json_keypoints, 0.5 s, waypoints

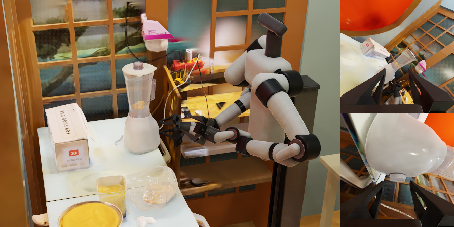R 308 -394 74, 88 -46 -5, 16 21 96, 62. L 314 -24 273, 67 -72 17, -52 -29 80, 55. Camera 890 1701 1203, -26 -86 -44, -96 28 0
{"right": {"points": [201.9, -338.0, 79.7, 301.5, -402.1, 34.4, 314.8, -385.1, 113.1]}, "left": {"points": [233.1, 63.1, 252.9, 294.4, -34.6, 302.9, 332.9, -12.6, 243.0]}}

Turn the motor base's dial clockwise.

{"right": {"points": [221.6, -346.5, 76.1, 321.1, -412.6, 33.0, 333.4, -394.3, 112.8]}, "left": {"points": [232.6, 63.5, 250.3, 294.1, -34.6, 299.3, 332.7, -11.7, 239.3]}}
